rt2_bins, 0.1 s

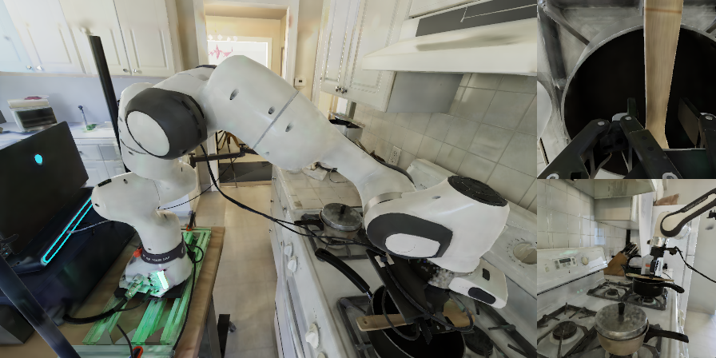R 639 -235 126, 10 7 -99, -10 99 6, 42. Camera 306 -519 614, 2 88 -47, 100 -1 3

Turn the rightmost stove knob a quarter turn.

0 126 129 129 128 130 128 126
